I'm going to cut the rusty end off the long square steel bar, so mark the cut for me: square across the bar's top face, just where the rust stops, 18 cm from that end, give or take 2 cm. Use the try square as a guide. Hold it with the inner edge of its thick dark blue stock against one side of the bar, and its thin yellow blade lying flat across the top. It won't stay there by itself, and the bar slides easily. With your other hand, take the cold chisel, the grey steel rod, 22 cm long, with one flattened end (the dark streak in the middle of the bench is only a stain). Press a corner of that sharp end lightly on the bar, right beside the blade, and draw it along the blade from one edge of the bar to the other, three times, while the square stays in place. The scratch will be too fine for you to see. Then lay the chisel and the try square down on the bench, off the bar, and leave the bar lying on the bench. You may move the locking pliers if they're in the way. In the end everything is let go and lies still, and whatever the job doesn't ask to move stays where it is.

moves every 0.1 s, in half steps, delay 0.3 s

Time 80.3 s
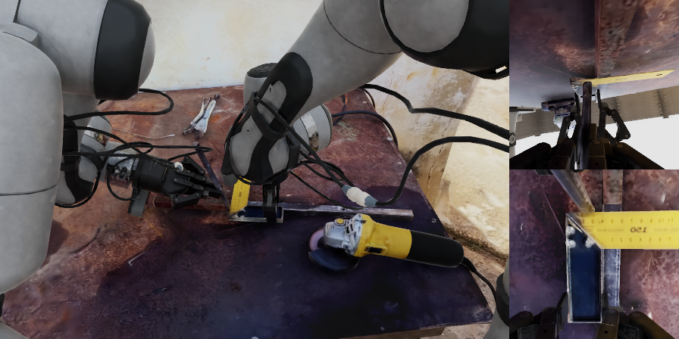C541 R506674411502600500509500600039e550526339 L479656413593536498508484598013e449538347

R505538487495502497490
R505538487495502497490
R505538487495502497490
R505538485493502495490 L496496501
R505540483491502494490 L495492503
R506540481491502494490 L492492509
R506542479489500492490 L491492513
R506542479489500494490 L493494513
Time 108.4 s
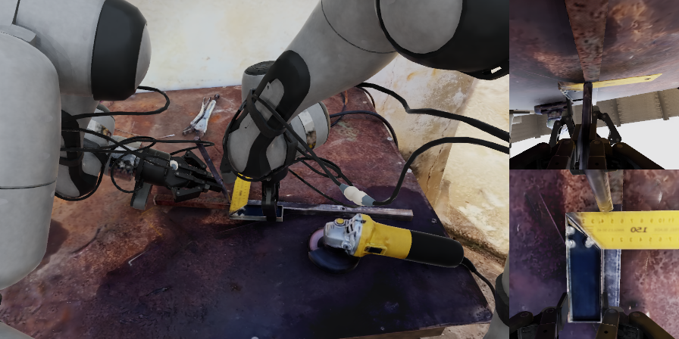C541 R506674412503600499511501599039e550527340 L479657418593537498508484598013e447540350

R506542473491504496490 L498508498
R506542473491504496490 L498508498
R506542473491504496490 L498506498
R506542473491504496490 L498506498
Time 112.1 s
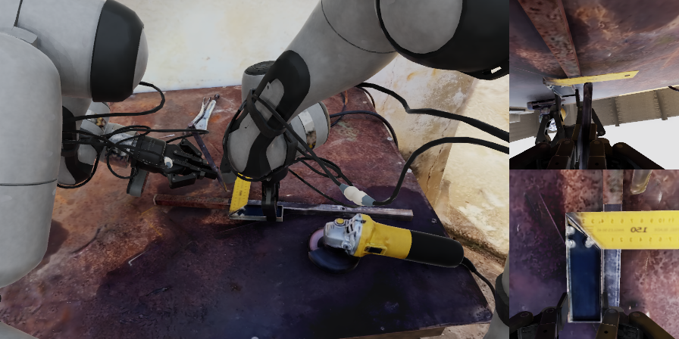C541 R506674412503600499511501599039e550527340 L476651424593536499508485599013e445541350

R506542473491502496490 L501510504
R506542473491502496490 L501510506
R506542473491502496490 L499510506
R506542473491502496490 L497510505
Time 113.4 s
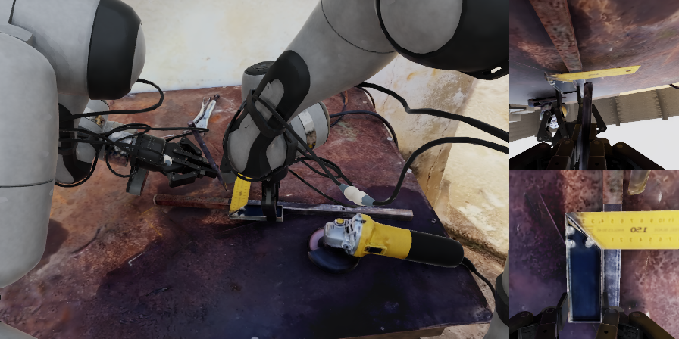C541 R506674412503600499511501599039e550527340 L476652424593537498508485598013e446540350

R506542473491502496490
R506542473491502496490 L483492503505502505490
R506542473491502496490 L467486504510504512490
R506542473491502496490 L443480509516510524490
R506542473491502496490 L429472508520514533490
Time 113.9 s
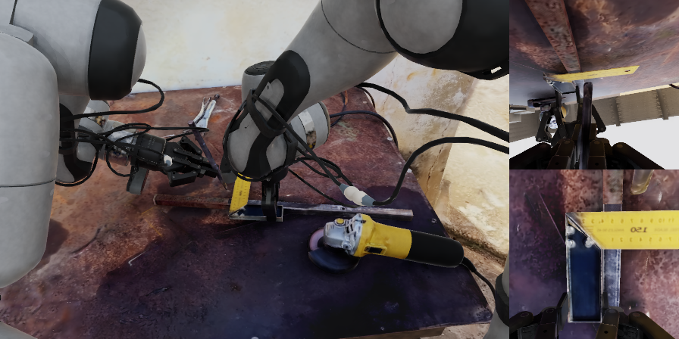C541 R506674412503600499511501599039e550527340 L476652424593537498508485598013e446540350

R504528478495502497490 L428470514525516540490
R503514486496502497490 L433470519527518540490
R500500490498500500490 L439476520529518540490
R499486496 L441482521527520540490
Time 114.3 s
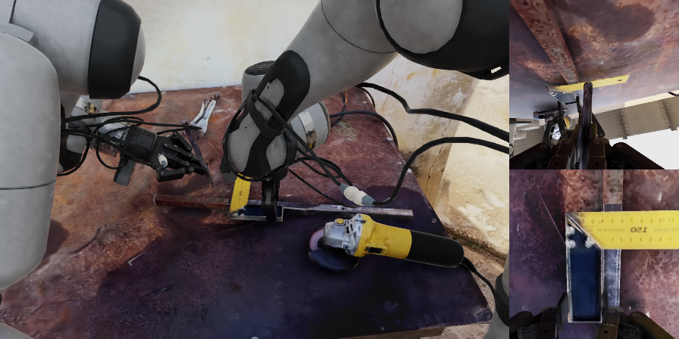C541 R506674412503600499511501599039e550527340 L466652428586550498515479597013e446538348

R501458496 L441488521526520542490
R502432498 L438490522526520542490
R520428524500500500490 L440490523527520540490
R536426546502502502490 L443490521525520538490e496474469
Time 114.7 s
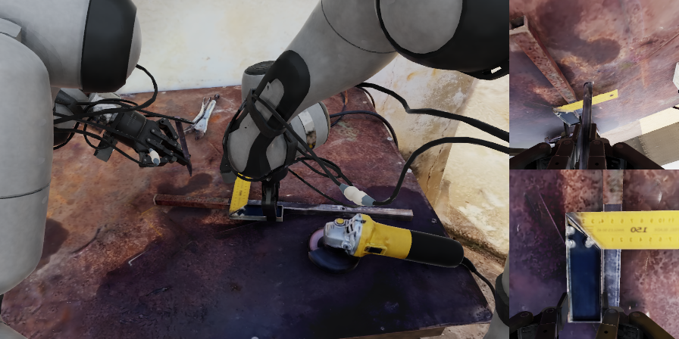C541 R506674412504600499511501599039e550526340 L457650433573568499528471591013e447535344

R539438549 L456488514519516528490e491476474
R550452555 L459488512517514526490
R551462559499500504490 L459488512519516526490
R542468553 L463490511517514526490
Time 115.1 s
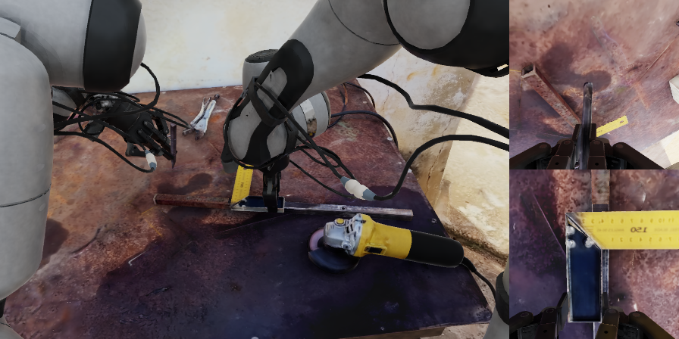C541 R510669419504600499512500599039e552526340 L447650438556582503542468585013e449533341

R543474562 L463492511519516528490
R540480567499500506490 L460494508519516528490
R533484562499500506490 L462496505517516526490
R531500561497500505490 L454500505518516530490
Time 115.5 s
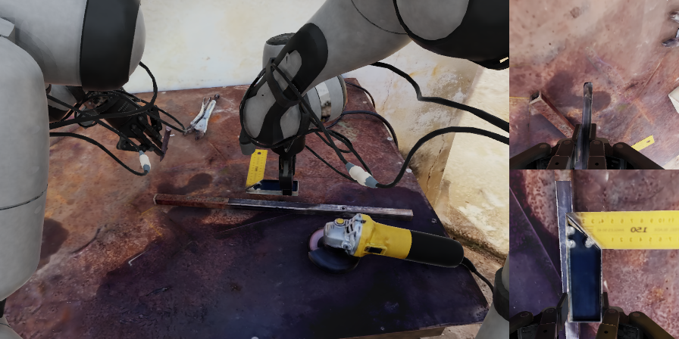C541 R519666428503600500512499599039e555526343 L441651442544589508552467579013e450532340

R527514558496500507490 L445504509520518535490
R512536541496500507490 L436510514523520539490
R499550524496500507490 L433516517525520540490
R485544511498500508490 L429524518524520542490
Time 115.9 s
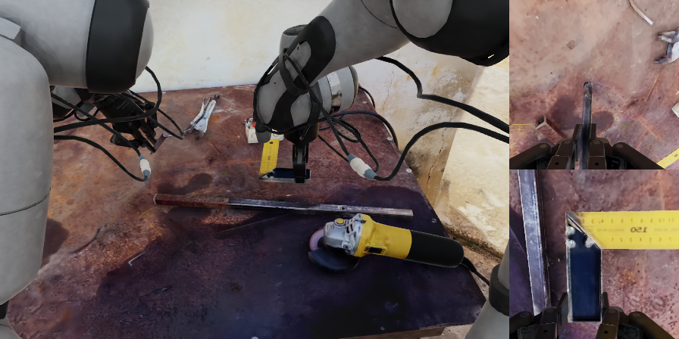C541 R526669437503600501512499599039e555530348 L434651447530594515562469572013e452532339

R476532505498500508490 L427532518522520543490
R473512503500500510490 L425538520522520545490
R475498505500500510490 L426540524521520547490e514522521
R477494502500502510490 L427542526521520547490e511528529
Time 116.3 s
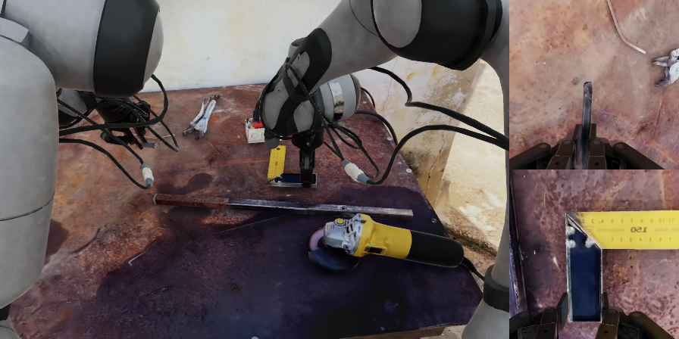C541 R528678439504600499512500599039e554534353 L425654452512596526573473563013e455533339

R477496502500502508490 L431544529522520545490
R477496502500502508490 L429544529522520543490
R477496502500502508490 L426542532524520544490
R477496502500502508490 L429542529522518541490
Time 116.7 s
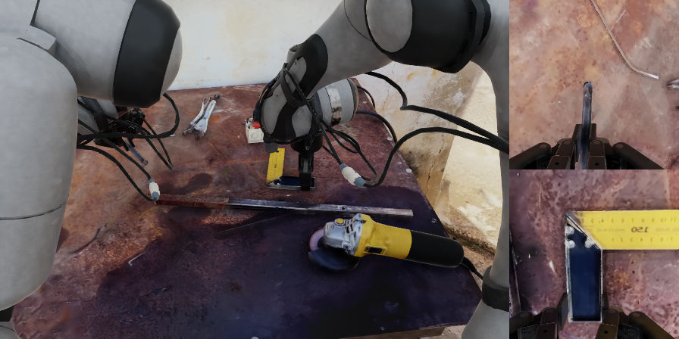C541 R528678439504600499512500599039e554535354 L416659456495593536582483555013e457537342

R477496502500502508490 L435542528521516539490
R482496500500500508490 L455530522515512526490
R484496499500500508490 L470530518509508514490
R488496500 L480528516505504505490
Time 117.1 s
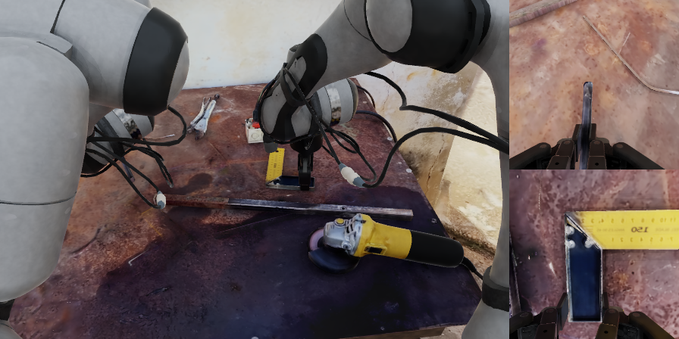C541 R527678440503600499513500599039e554535354 L406666460477584549589497546013e455543349

R492496498 L485524513
R492496498 L487522512
R494496499 L490518508
R496496497 L493516507
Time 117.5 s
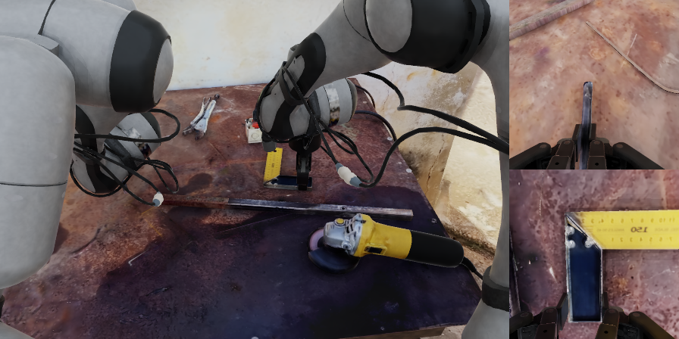C541 R526678440501600499513500599039e554535355 L404670462476582551590499544013e451546353

R498496498 L493516505
R500496498 L495514505
R500496498 L493512503
R500496498 L493512503
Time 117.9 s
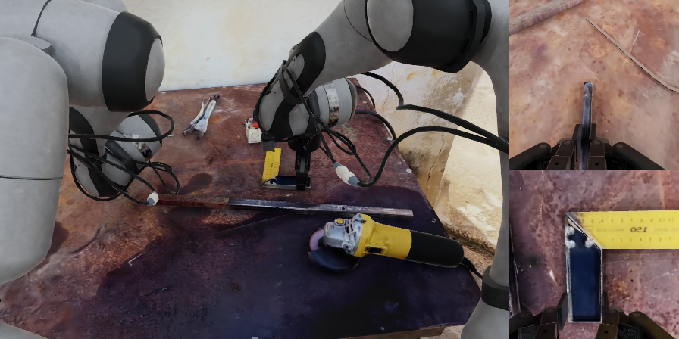C541 R525678440500600500513501599039e554535355 L403674462476582551590499544013e448548355

R500496498 L493510503
R500496498 L493508503
R500496498 L493504505
R502496498 L493500505
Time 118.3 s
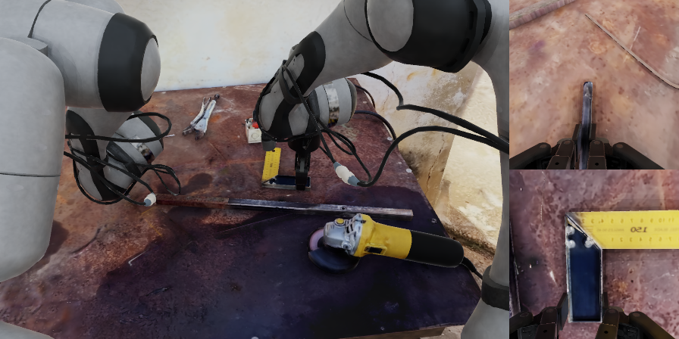C541 R525678440500600500513501599039e554535355 L403675462476582551590499544013e447549356

R502496498 L493498503
R502496498 L493498503
R502496498 L494498501
R502496498 L496498501
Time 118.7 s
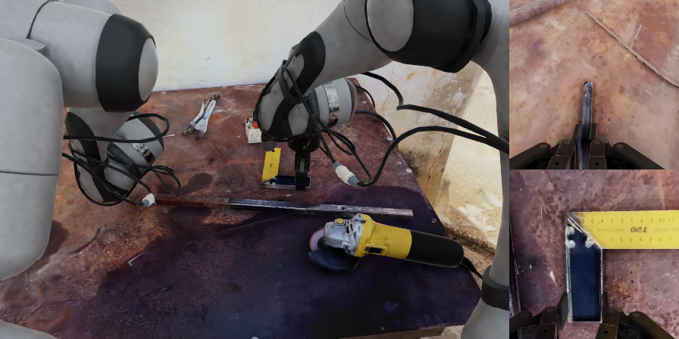C541 R525678440500600500513501599039e554535355 L403676462476582551590499544013e446549357

R502496498 L496498501
R502496498
R502496498
R502496498
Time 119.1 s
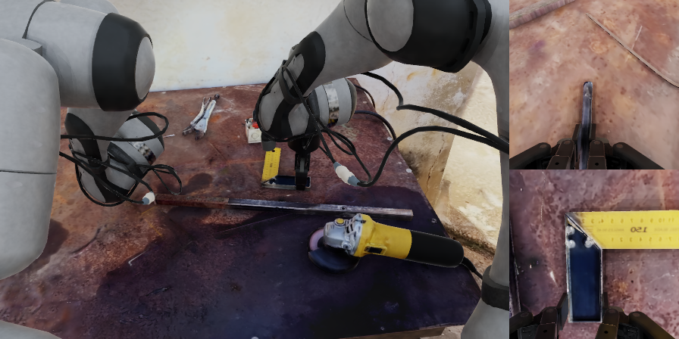C541 R525678440500600500513501599039e554535355 L402676462475582552590500543013e445550357

R501496496
R501496496
R501498496
R501498496
R501500496
hold
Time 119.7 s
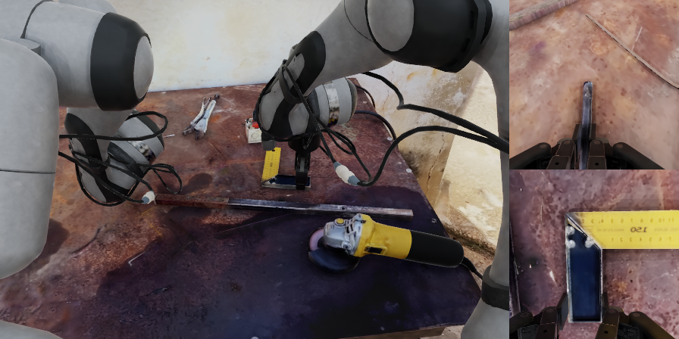C541 R525678440499600500513500599039e554535355 L402676463475582552590500543013e445550357

hold
hold
hold
hold
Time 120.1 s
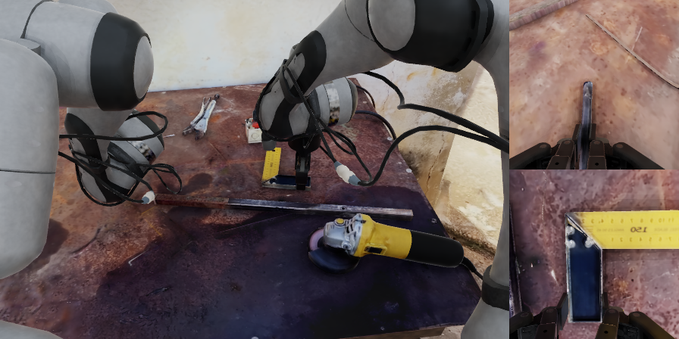C541 R525678439500600499513501599039e554534354 L402676463475582552590500543013e445550357

R500500500500500498523 L500500500500500502521
R500500500500500498523 L500500500500500502521
R500500500500500498523 L500500500500500502521
R500500500500500498516 L502502498500500500513
L501504496
L501506496
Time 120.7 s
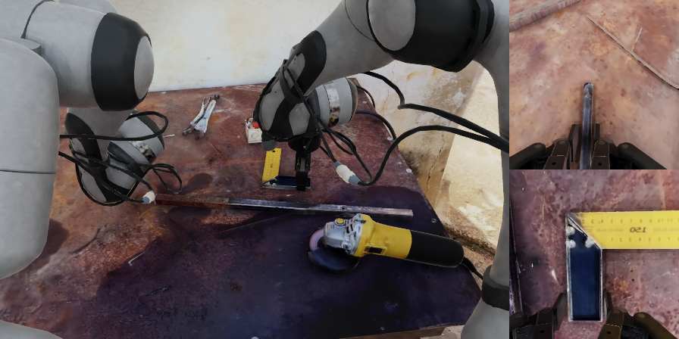C541 R525677440499600500513500599059e554534354 L402675463475581552590500543033e445550357

R502502500 L501506496
R504502501 L501506496
R506502501 L501506496
R506502501 L501504496
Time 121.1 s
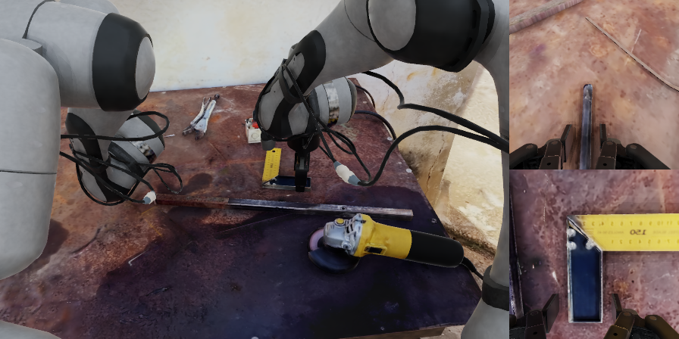C541 R524677439499600500512500599062e554534354 L402675463475581552590500543034e445550357

R506502501 L498502498
R504502501
R502484500 L498482498
R500464500 L500464498
R500436500 L503438495
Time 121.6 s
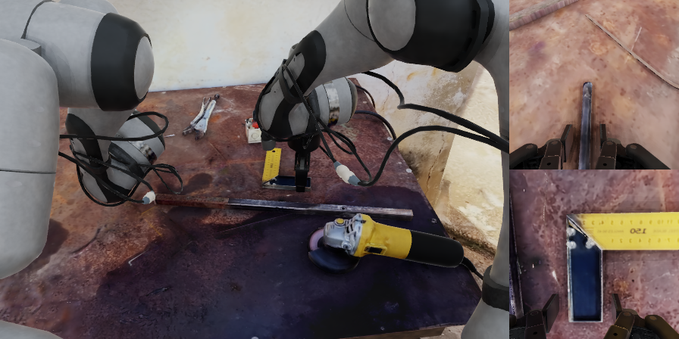C541 R525677439500600500513500599062e554534354 L402676463475582552590500544034e445550357

R500414500 L510416490
R500392500 L523396478
R500382500 L527386465497500493500
R500392500 L527398458495500493500
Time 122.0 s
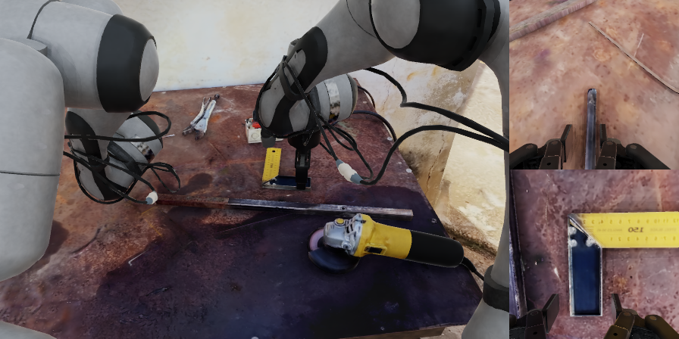C541 R525670440501600500513500599062e556531350 L401669464473580553590502543034e450547354

R498408500 L525414456495500493500
R498444500 L518448461495500493500
R498472502 L513474468495500495500
R497492504 L509492475493500495500
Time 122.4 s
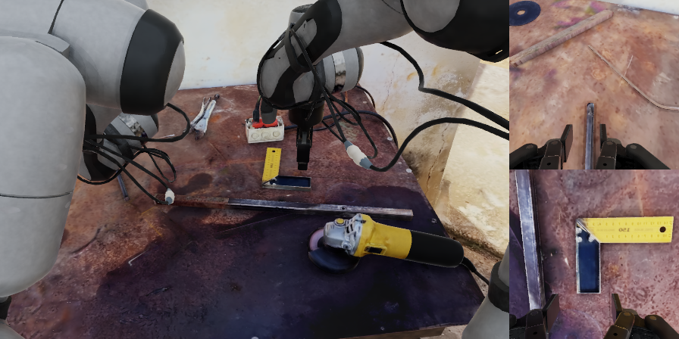C541 R525656439500600500513500599062e559526345 L403655463473580554590501543034e456542348

R497502504 L507496483495500495500
R497502504 L507494487495500495500
R497502504 L508492489495500495500
R497502504 L508492489
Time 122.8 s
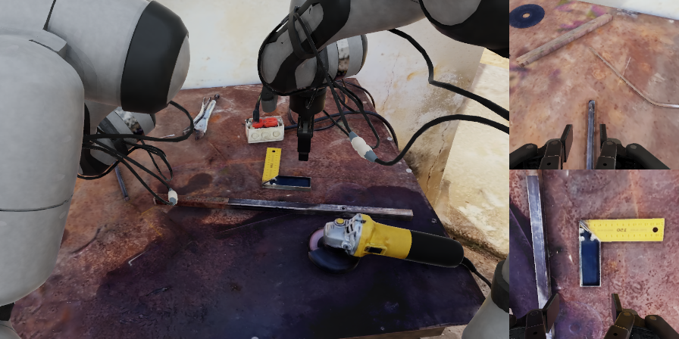C541 R525652439500600500513500599062e560524342 L403653460473580554590501543034e458538344

R497502504 L508490491
R499502504 L507494495
R499502504 L505496497
R499502504
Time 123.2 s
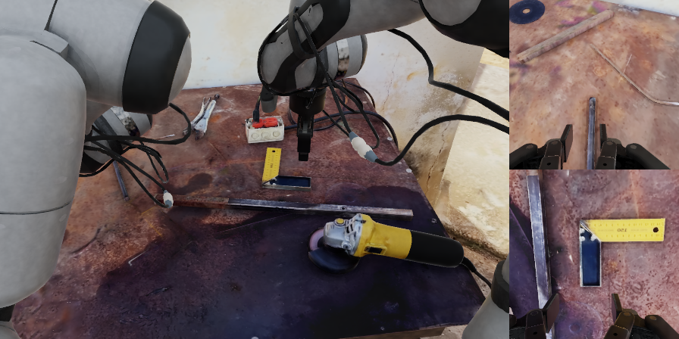C541 R525652439500600500513500599062e560524342 L404652459474582552590500544034e459537343

R499502504
R499502504 L497502504
R499502504 L499502504
R499502504 L499502504
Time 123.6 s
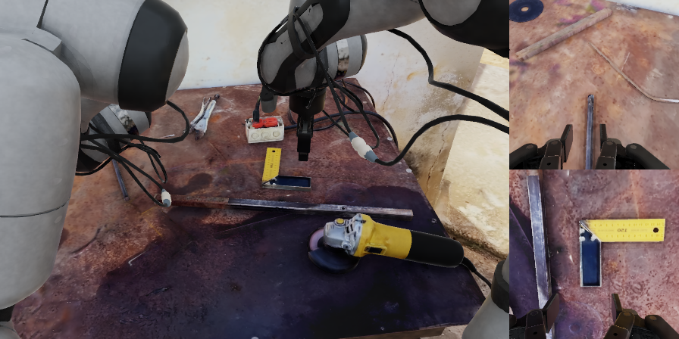C541 R525652439500600500513500599062e560524342 L405652458475582552590500543034e458537342

R499500506 L497502504
R499500506 L499502504
R499500504 L499502504
L499502504
L497502504
L497502504
L499502504
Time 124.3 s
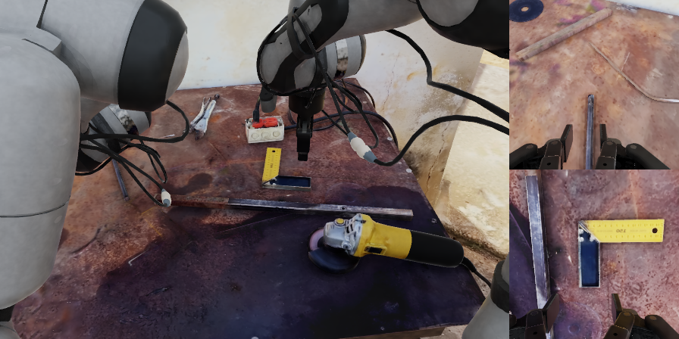C541 R525653440500600500513500599062e560525343 L405652458475582552590500543034e458537342

L499502504
L499502504
L499502504
L499502504
L499502504
L499502504
L499500504
L499500504
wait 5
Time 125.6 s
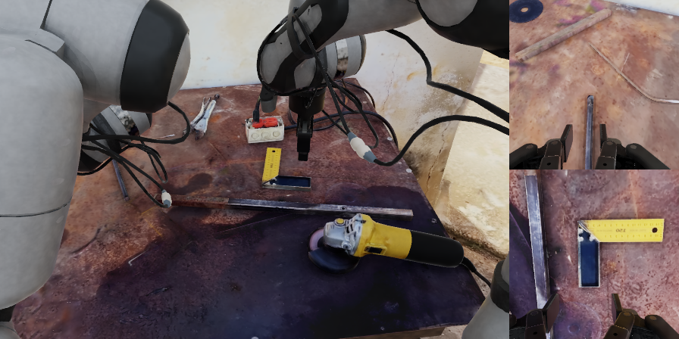C541 R525653440500600500513500599062e560525343 L405652459475582552590500543034e459537342

done
